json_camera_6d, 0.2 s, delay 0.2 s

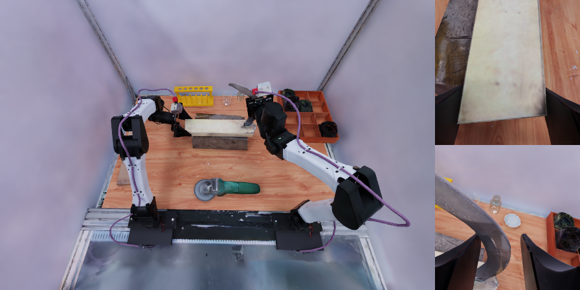R 162 -183 749, -11 -84 53, 97 -21 -14, 46. L -137 -92 915, 96 16 22, -2 86 -52, 85. Camera 857, -2 -51 -86
{"right": {"position": [0.162, -0.183, 0.749], "rotation": [-0.231, -0.497, -0.836, 0.967, -0.212, -0.142], "gripper": 0.046}, "left": {"position": [-0.137, -0.092, 0.915], "rotation": [0.274, -0.493, -0.826, -0.020, 0.855, -0.518], "gripper": 0.085}}

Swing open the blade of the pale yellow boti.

{"right": {"position": [0.237, -0.180, 0.759], "rotation": [0.202, -0.488, -0.849, 0.979, 0.094, 0.179], "gripper": 0.044}, "left": {"position": [-0.138, -0.092, 0.917], "rotation": [0.288, -0.477, -0.831, -0.026, 0.863, -0.504], "gripper": 0.044}}
